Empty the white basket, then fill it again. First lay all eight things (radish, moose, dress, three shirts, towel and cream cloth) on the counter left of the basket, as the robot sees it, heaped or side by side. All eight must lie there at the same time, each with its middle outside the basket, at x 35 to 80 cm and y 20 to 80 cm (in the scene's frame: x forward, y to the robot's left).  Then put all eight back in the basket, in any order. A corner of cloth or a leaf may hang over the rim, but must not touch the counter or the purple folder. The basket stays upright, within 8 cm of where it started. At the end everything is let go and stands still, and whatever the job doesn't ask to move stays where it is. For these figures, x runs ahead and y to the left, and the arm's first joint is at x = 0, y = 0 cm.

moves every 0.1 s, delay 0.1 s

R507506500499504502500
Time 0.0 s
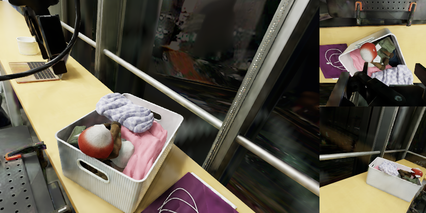C530 R454546344518598511436503577089e349465265

R515513499499509504500
R525521499498514506500
R535526499497518507500
R542528500497521508500
R544528501497521509500
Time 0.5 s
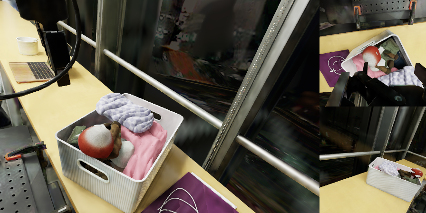C530 R461555342513599506451501587089e357461272

R536520502498516507500
R532517503498514506500
R528514504498513506500
R525511504499513505500
R523510503499511504500
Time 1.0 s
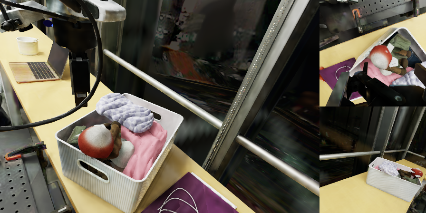C530 R469562342506600501464501593089e368457281

R520508503500510504500
R517506502500508503500
R515505502500507503500
R514504503500507503500
R513504503500507503500
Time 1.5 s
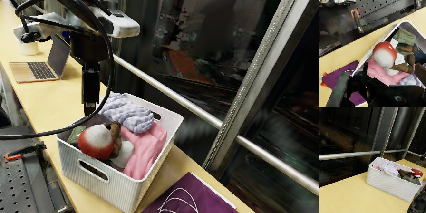C530 R474566342503600500472501596089e376456285

R513504502500507503500
R511502502501505503500
R508500502501504502500
R506498502501503501500
R504497502
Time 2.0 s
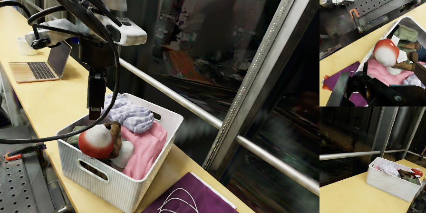C530 R476568342502600499476501597089e379456287

R504497501
R503497501
R503497501
R502498501
hold
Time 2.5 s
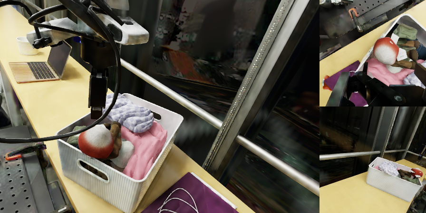C530 R478567342502600500478500598089e380456287

hold
R498500500
R498500500
hold
hold
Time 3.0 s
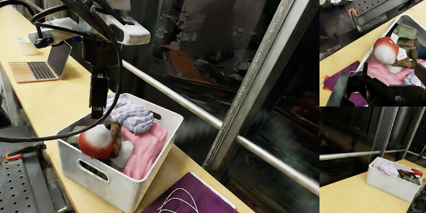C530 R478567342501600500478500598089e380456288

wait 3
R499512500
R498523501
R498538502
R498549503
R498551503
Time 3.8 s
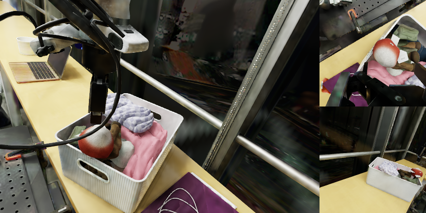C530 R477574343500600499478501598089e383457290

R498548502
R499542501
R500534501
R500528501
R500524500
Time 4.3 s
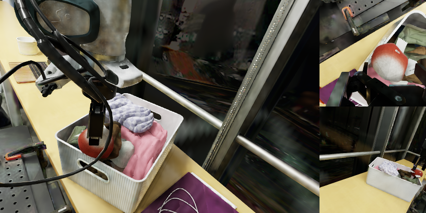C530 R477589343499600499478501598089e391458294

R500522500
R499516500
R499511500
R499506500501499498460
R499503500501499498460
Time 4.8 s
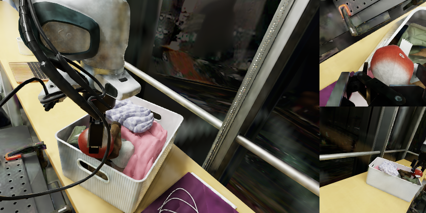C530 R477594343499600499479501598088e394459296

R499502500501499498460
R499502500501499498460
R499502499501499498460
R498502499501499499460
R498501499500499499460
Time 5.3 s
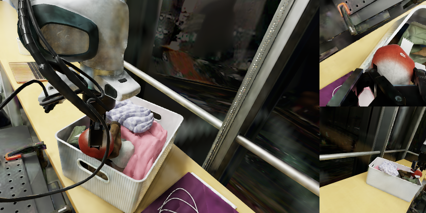C530 R477594343500600500479500598059e394459296

R498500499500499500460
R498500499
R498499499
R498500499
R498500499
R498492499
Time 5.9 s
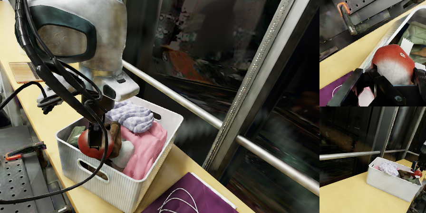C530 R477594343501600500478500598059e393458295

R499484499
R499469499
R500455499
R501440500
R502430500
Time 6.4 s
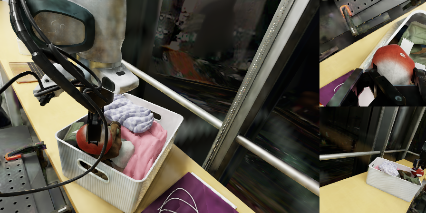C530 R476587343501600500478501597059e389457293

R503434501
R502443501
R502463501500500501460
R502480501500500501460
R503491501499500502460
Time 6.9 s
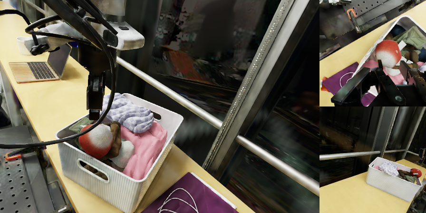C530 R476569343502600500477500597036e379456287

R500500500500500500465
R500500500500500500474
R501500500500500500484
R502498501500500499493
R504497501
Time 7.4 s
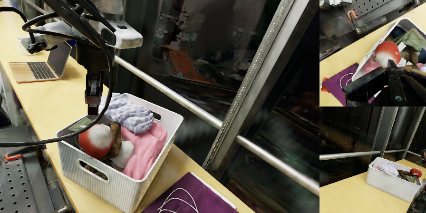C530 R475569343501600500477501597000e378456287

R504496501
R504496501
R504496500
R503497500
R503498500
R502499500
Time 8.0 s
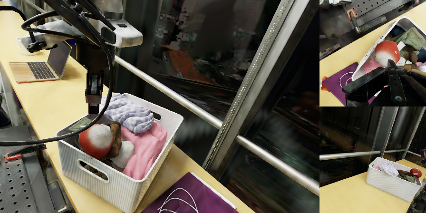C530 R475569343502600500477500597000e378456287

R502499499
R502500499
R503500502500506501540
R505501504500513501540
R505502505500514501540
R506504507500517501540
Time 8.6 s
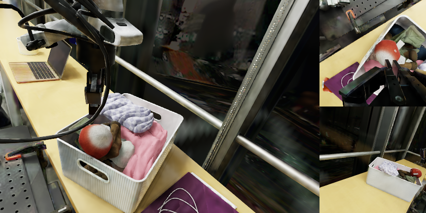C530 R475568343503600501484500599021e378456287

R507505509500519502540
R507506510500517502540
R505505509500512502540
R504505507500507502540
R503504505500505502533
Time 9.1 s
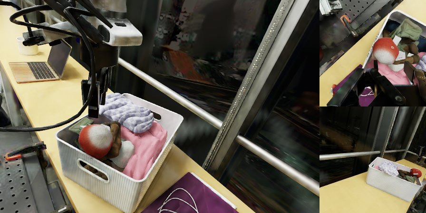C530 R477568345502600500499500600065e380456288

R502504504500504501525
R502504504500503501516
R501503504500502501507
R501502503
R501501503
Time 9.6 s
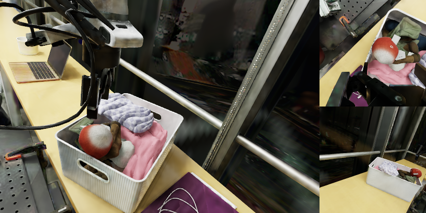C530 R477569345502600500502500600089e381456289

R500500501
hold
hold
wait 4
R498509500500494501500
R498519500500489501500
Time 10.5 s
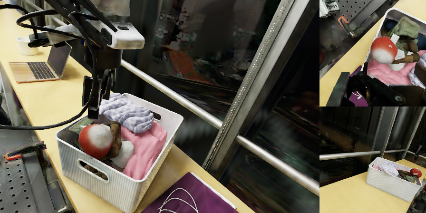C530 R478570346502600500502500600089e383457290

R498531500500483501500
R498541500500479501500
R497549500500483501500
R497553500500489501500
R498539500500494500500
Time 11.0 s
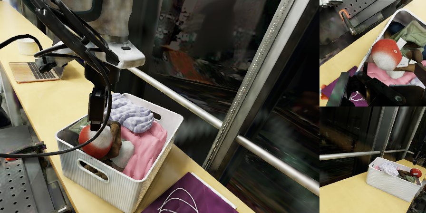C530 R477582346500600500485500599089e388457293

R498532501500496500500
R499525501500497499500
R499522500500497499500
R498522499500497499500
R498522499500497499500
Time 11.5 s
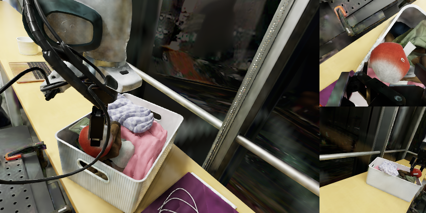C530 R477592346499600500484500599089e394459296

R498522499500497499500
R498517499500497499500
R498511499500497499500
R498506499500497499500
R498503498500497499500
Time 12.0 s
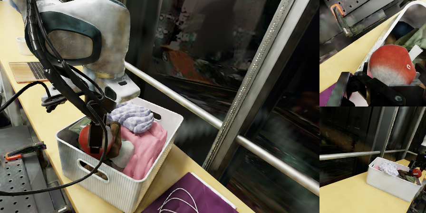C530 R477597346499600500484500599089e397459298

R498503498500497499460
R498503498500497499460
R498502498500497499460
R499502498500498499460
R498501500500499500460
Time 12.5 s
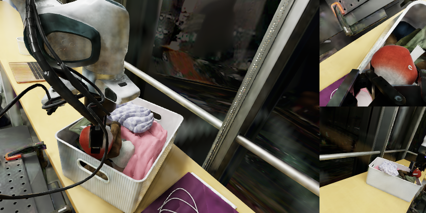C530 R478597346500600500481500598060e397459298

R497501501499499500460
R497500501499500500460
R497500500499500500460
R497500500
R498500499
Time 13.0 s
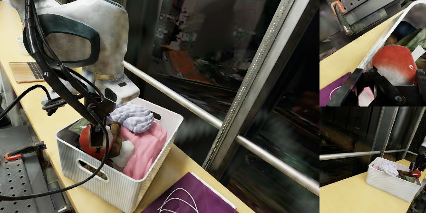C530 R477597346500600500480500598059e397459298

R498500499
R498500499
R498492499
R498483499
R498465499
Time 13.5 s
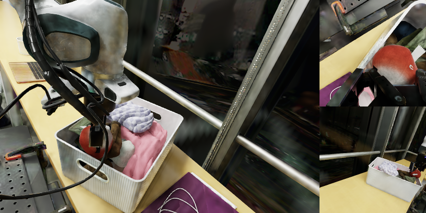C530 R477597346501600500481500598059e395459297

R499449499
R500432499
R503421500
R505426500
R506436499
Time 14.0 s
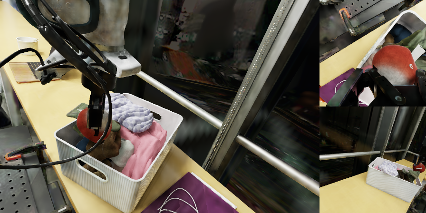C530 R475578346500600499480501598059e386457292

R506458499
R506477499
R507489500
R507494500
R508494501
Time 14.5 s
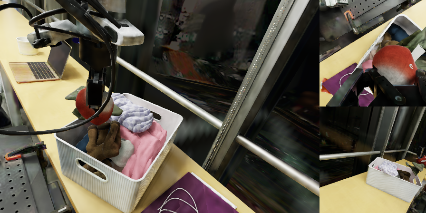C530 R475569346501600499480501598059e380456288

R508494501
R508494501
R507496501
R505498500
R503501500
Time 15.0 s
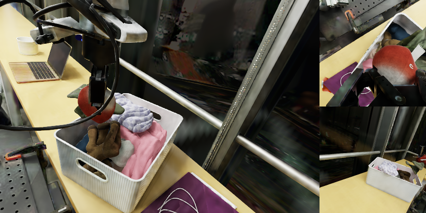C530 R477567346501600499481501598059e381456289

hold
hold
R498500501
R498499501
R499499501
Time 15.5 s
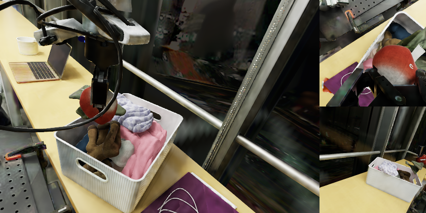C530 R477568346500600499482501598059e382456289

R499499501
hold
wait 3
R491499511502499500490
R484499521503499501490
R476499531504499502490
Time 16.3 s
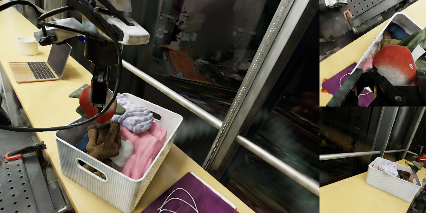C530 R476568348499600501481499598059e382456289

R472499536504499502490
R469499538504500502490
R477500527
R477500527503502501490
R476500529503502501490
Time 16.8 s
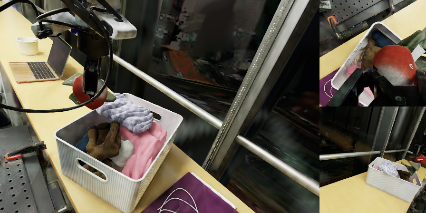C530 R466567361496600505478494597059e381456290

R473500534504502501490
R479500527503502501490
R479501529503502501490
R479501531504503501490
R476501537504503501490
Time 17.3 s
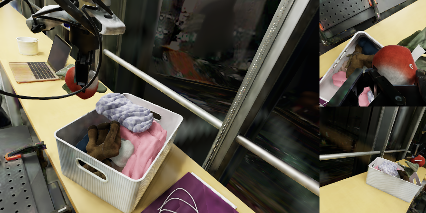C530 R457567372492599510477489597059e380456291

R481502530503503500490
R481503532503503501490
R480503535503503501490
R478504540504503502490
R483504533503503501490
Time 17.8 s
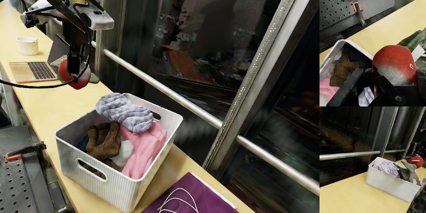C530 R448566384490598514477484596059e380457293

R482505534503503501490
R481505536503503502490
R478504540504502502490
R483504533503502502490
R483504534503503502490
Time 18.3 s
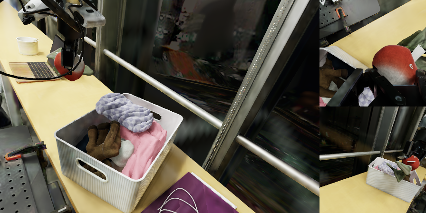C530 R439566396487597519476479595059e381457295

R481505537503503502490
R478505541504503502490
R482505534503503502490
R481505535503503502490
R481504537503503502490
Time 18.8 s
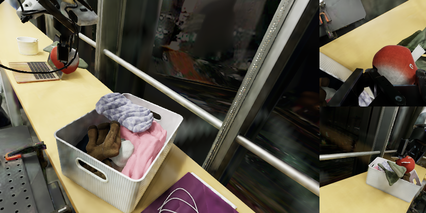C530 R430566408484596523477474594059e383457299

R478504542504503502490
R482505535503503502490
R481505536503503502490
R480505537503503503490
R477505542504503503490
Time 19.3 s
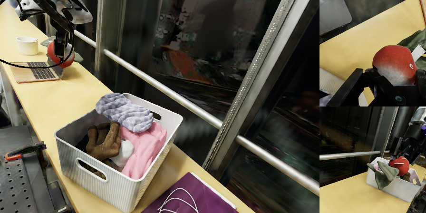C530 R422566420482595527477469592059e385458304

R482505535503503502490
R481506536503503502490
R479505538503503503490
R476505542504503503490
R481505535503503503490
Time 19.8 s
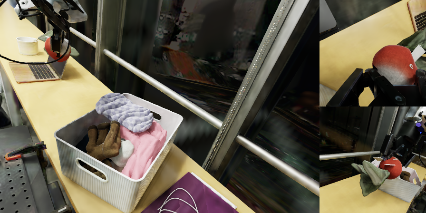C530 R414566432479593531477464591059e387460309

R480507536503503503490
R479508539504503503490
R476509543504503503490
R480509536503503503490
R480515536504503503490
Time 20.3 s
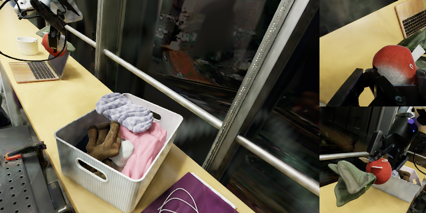C530 R405567444476590536478459589059e390463316

R480520536505502503490
R478525539505502504490
R482523532504502503490
R485530529503502502490
R487536527
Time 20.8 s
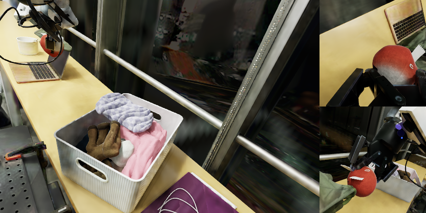C530 R398572455473587540480454586059e393467324

R486543526
R489536522
R492541517
R496544514
R498550511
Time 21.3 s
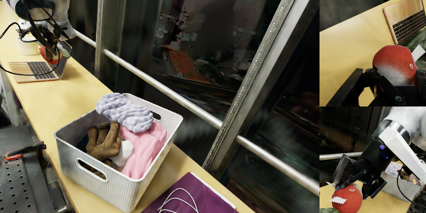C530 R394585460472587541481453586059e397473333

R499542509
R499544508
R499546507
R499551506
R498542505
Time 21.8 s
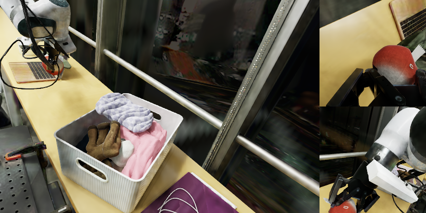C530 R394600461473587541482453587059e400480339

R498545505
R498545506
R497546506
R497539505
R497536505
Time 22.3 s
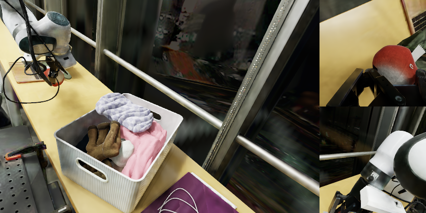C530 R394614461473587541482454587059e404487345

R497531505
R497527504
R497524504
R497522503
R498520503
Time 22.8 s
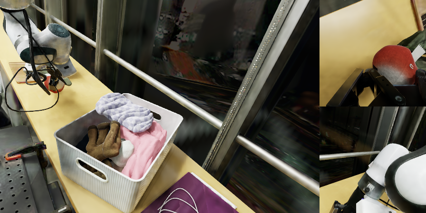C530 R394622462473587541482453587059e406493349

R498516502
R498515502
R497515502
R497516501
R497517501
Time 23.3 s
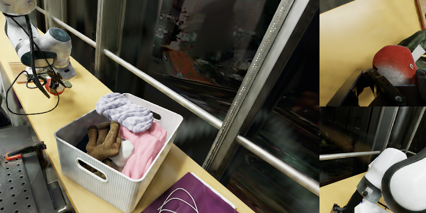C530 R394625462473587541482453587059e406495350

R497515501
R497512501
R498510501
R498508501
R498507500
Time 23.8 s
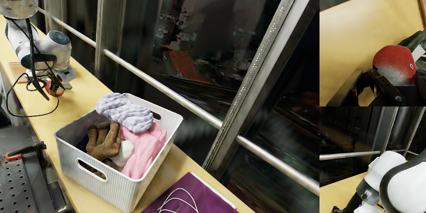C530 R394627462473587542482453586059e407497351

R498506500
R498503501
hold
hold
R502499500
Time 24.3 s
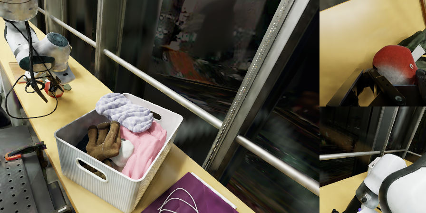C530 R393629463473587542481453586059e407498352

R502500499
R502500498
R502501498
R502501498
R501500498
hold
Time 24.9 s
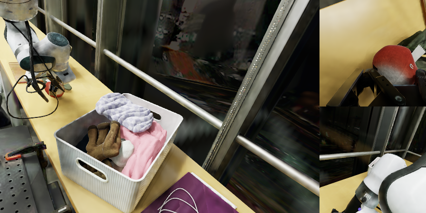C530 R393629463474587542481453586059e407498352

hold
hold
R499500498499500501531
R499500498499500501531
R499500498499500501531
R499500498499500501523
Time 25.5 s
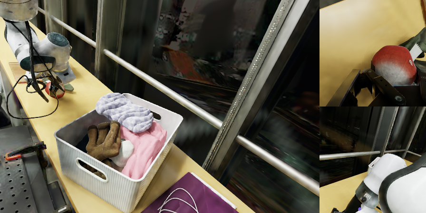C530 R393629463474587542481453586075e407498352

R499500498499500501514
R499500499500500501506
hold
hold
hold
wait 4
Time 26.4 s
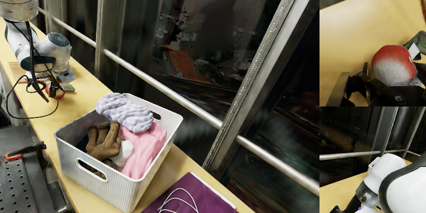C530 R394629463473587542482453586090e407498351

R502490494
R506480490
R513462481
R518446473
R519433467495498496500
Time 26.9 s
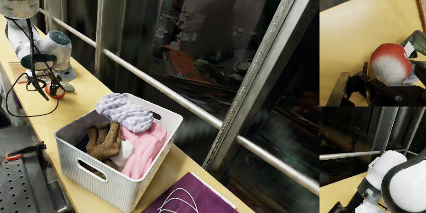C530 R396623461472586543483452586090e407493347

R520426462490498492500
R518424462486499489500
R517423464483501487500
R512433469485502488500
R511444475488502489500
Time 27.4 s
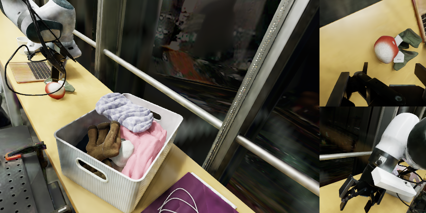C530 R403597450480594527476468592090e399477336

R508466483493502493500
R505484489496502496500
R503495494498502498500
R502500497
hold
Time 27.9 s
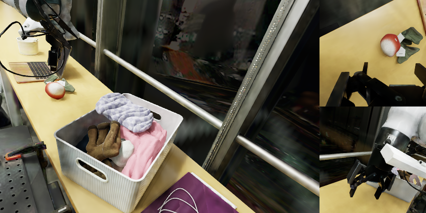C530 R405590446484597521476476594090e393471330

R500497501
R500496502
R500496502
R501496502
R501496502
